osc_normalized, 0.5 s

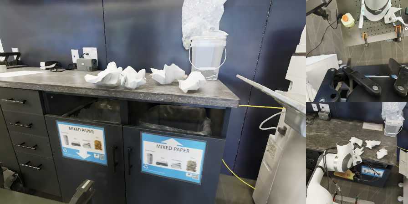R 239 -51 269, -21 -19 -96, 15 96 -22, 88. Camera 35 -250 151, 93 21 -31, 23 -97 2

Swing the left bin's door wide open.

[0.589, 0.193, -0.341, 0.129, -0.162, 0.133, -1.00]
